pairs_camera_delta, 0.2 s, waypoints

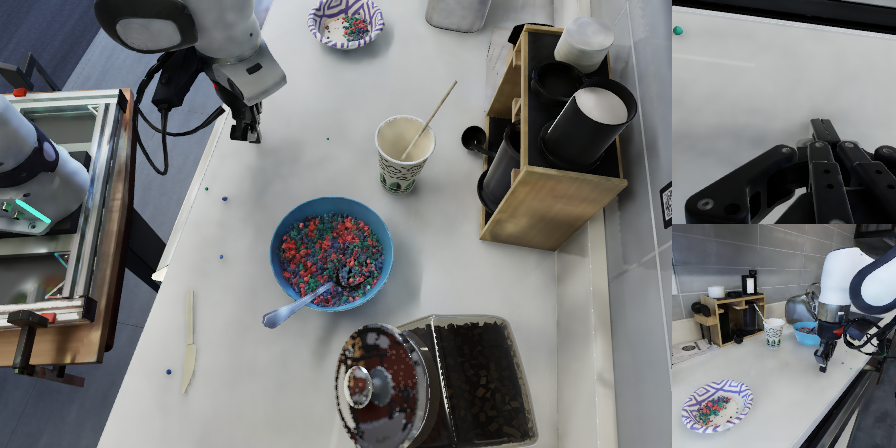R -140 -151 776, 1 44 90, 11 -89 44, 3. Camera 651, -1 -45 -90

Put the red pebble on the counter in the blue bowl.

position x=+28 y=+9 z=-78 rotation rx=-0.2 ry=+0.3 rz=-0.1 grip=-3
